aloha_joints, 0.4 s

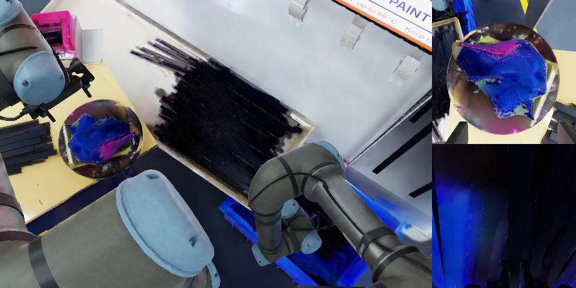R joints -65 -213 -77 -3 69 -30, 293 -341 156, -16 -47 -87, 87 -48 11, 14. L joints -54 -92 -111 -74 89 175, 437 368 1017, -12 -10 -99, -65 76 0, 88. Camera 44 39 1903, 33 1 -94, 2 -100 0
[-0.951, -1.612, -1.941, -1.291, 1.547, 3.058, 1.00, -1.133, -3.719, -1.341, -0.057, 1.204, -0.518, 0.16]

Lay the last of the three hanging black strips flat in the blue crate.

[-0.951, -1.612, -1.941, -1.291, 1.547, 3.058, 1.00, -1.133, -3.729, -1.325, -0.063, 1.204, -0.517, 0.00]
